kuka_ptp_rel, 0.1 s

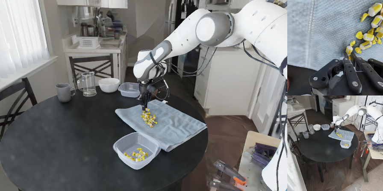R joints -23 59 4 -75 -4 134 -15, 688 -247 24, -1 0 -100, 3 100 0, 13. Camera 152 589 550, 50 -76 -41, -83 -55 2

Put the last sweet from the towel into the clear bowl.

PTP_REL {A1 -0.02, A2 -0.01, A3 0.01, A4 -0.05, A5 -0.01, A6 0.05, A7 0.00}
GRIP(0.0)
